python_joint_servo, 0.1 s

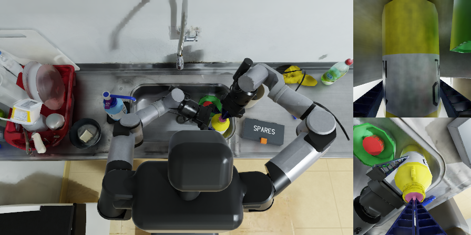R joints -90 -74 76 -97 -117 81 2, 335 -189 213, -17 20 -97, -77 -64 0, 4. L joints -69 18 -70 -49 140 57 8, 331 -189 113, -30 -84 -45, 94 -34 0, 88. Camera -18 29 1218, 33 0 -94, -1 -100 0
right.servo_j([-1.567, -1.286, 1.323, -1.695, -2.041, 1.418, 0.041])
right.gripper.move(0.004)
left.servo_j([-1.208, 0.307, -1.218, -0.861, 2.439, 0.993, 0.147])
left.gripper.move(0.088)

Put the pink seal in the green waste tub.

right.servo_j([-1.569, -1.288, 1.321, -1.700, -2.043, 1.417, 0.043])
right.gripper.move(0.000)
left.gripper.move(0.048)
